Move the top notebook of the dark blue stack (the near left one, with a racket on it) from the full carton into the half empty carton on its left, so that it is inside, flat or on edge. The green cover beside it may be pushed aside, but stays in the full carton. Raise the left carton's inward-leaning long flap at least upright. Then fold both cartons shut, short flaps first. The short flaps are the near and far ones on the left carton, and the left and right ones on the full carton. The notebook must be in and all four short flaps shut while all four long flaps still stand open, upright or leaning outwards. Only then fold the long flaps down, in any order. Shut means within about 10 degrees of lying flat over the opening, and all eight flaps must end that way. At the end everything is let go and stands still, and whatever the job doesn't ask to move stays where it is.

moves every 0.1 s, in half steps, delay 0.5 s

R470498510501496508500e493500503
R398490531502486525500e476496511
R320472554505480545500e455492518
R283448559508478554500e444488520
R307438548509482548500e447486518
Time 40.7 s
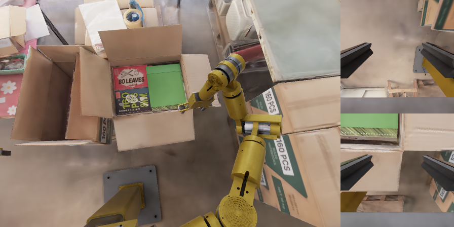C575 R543707311499600503599500515092e585655283 L313719255500600499599500516092e281672224

R370450529507488531500e464488513
R450480509502494512500e483494506
R492496499
R503502496
R503502496
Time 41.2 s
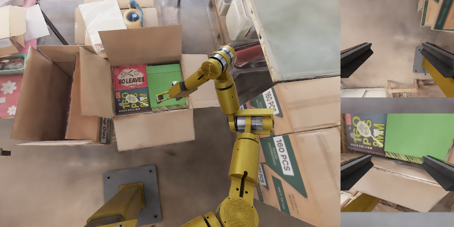C575 R499697325461592506588535531092e577654286 L313719255500600499599500516092e281672224

R503502496
R503502496
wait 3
R492502501e498502500
R472510510501498506500e494510499
R445520518504498515500e495522495
R426532523503498519500e493532491
R417538528503498521500e489536490
R410540531504500525500e490540488
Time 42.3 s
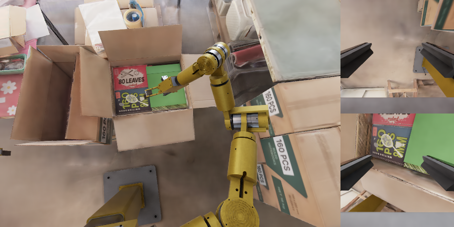C575 R492695326456590506585540533092e573654287 L313719255500600499599500516092e281672224

R414542534506502525500e490544484
R424546533505504521500e490542484
R435544533505506519500e490538484
R449538529504506517500e492534485
R467530521502504512500e494526489
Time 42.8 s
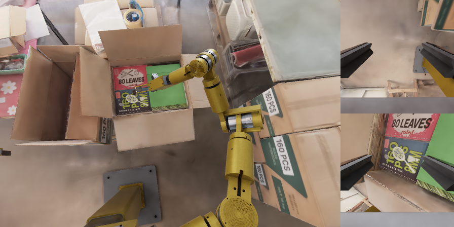C575 R472700335439579511576553537092e571660285 L313719255500600499599500516092e281672224

R480520511501504506500e497516493
R493510503e498506498
hold
hold
hold
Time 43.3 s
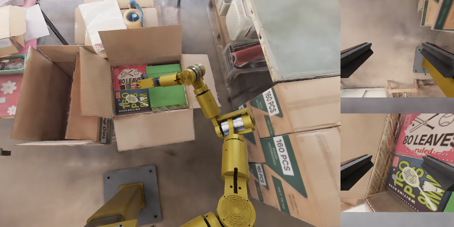C575 R457709344427566518567564537092e569668281 L313719255500600499599500516092e281672224

hold
R502512498 L505492505500500498493
R504524499 L511486510503500496493
R504530499 L512484514503500496488e479468503
R504528499 L510484514503502496493e474458500
R504528499 L500480514502500498490
R504526499 L506482513502500498494
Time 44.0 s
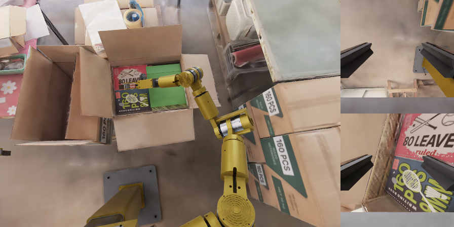C575 R456712344427566519567564536092e569671280 L313719255501600499599499515091e281671224

R503522496 L512482514502500498490e485468504
R501518494 L512482514503500496494e482462501
R502510486498500500500 L502480514502500498490
R504504476496500499500 L508482513501500496493
R504504472494500499500 L512482514503500496490
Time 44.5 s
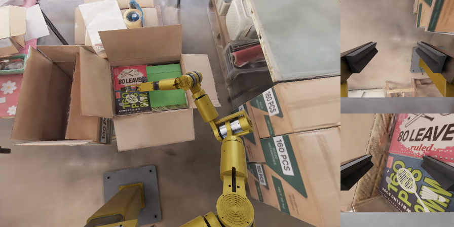C575 R457719344427566518567564537092e570673279 L316714258504600501599496515074e278666225

R506504475494500497500 L512482514503500496494e492474503
R504504474494500497500 L512482514503502496490e490470502
R504502472494500499500 L506482515502500498494
R504502472 L510482514502500498490
R504504472494500499500 L512482514503500496494
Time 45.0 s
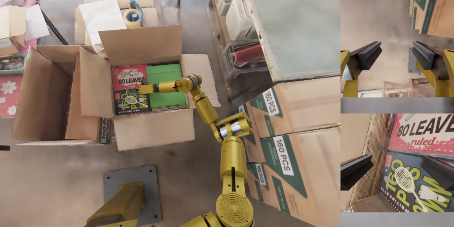C575 R456720340427566517567565536092e571675277 L319710262508600503599492514060e277660227

R506506473492500499500 L512484514503502496490e497482504
R504504474494500499500 L512484512503502496494e495480503
R504506472494500497500 L508482513503500496490
R504506470492502497500 L510482514501500496494
R504504470492502499500 L512482514501500496490
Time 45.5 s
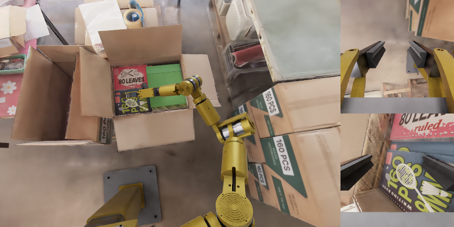C575 R457720334427567514567566533092e574675277 L322705265510599504599489514046e276656229

R504506470494500499500 L514482514503500496494
R506506473494500499500 L512482514503502496490
R506506473494500499500 L510482512503502496494e499482504
R506506471492500497500 L512482512503500496490e497482504
R504506470492502497500 L510482514502500498494
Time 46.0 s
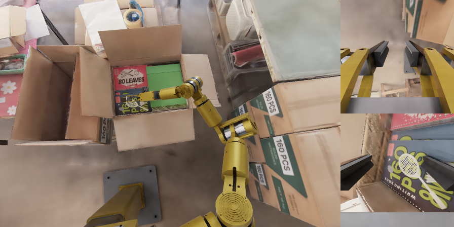C575 R458720328428569511568567530092e576675276 L325701268514599505598486513032e277653231

R504504472494502499500 L510482514503500496491
R504506470494500499500 L512482514503502496494
R504506470492500499500 L512482514503502496493
R504506470492500497500 L514482514
R505496481 L512482514503500496500
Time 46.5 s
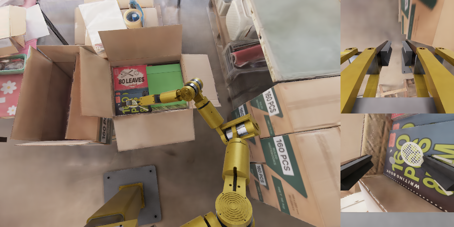C575 R459720321429570508569567527092e578675275 L328697271516598507598483512017e278650233

R500500500500500500500 L500500500500500500500
R500500500500500500500 L500500500500500500500
R501500492 L504496503
hold
hold
